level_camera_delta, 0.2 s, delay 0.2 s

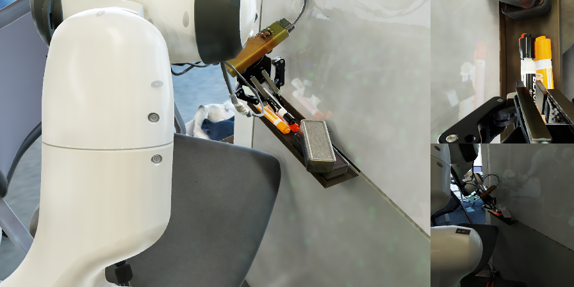R 134 613 835, 54 83 -13, -80 46 -39, 17. Camera 765, 0 66 75, 100 0 0

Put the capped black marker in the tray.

R499500500500501501514
